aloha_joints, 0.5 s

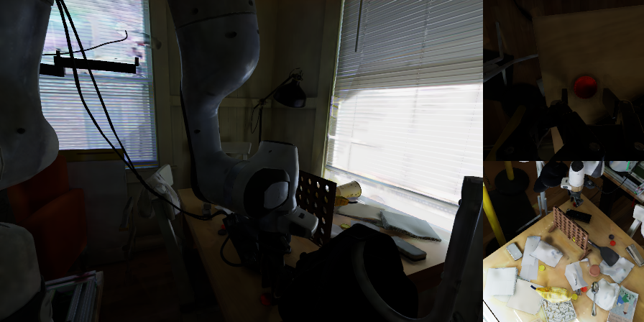R joints -22 21 19 -144 -28 162 32, 450 13 24, 0 -1 -100, 15 99 -1, 51. Camera 182 -374 431, 43 88 -22, 90 -43 2
[-0.385, 0.373, 0.327, -2.516, -0.492, 2.834, 0.560, 0.58]

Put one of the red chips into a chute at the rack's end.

[-0.364, 0.419, 0.301, -2.496, -0.513, 2.856, 0.575, 0.58]
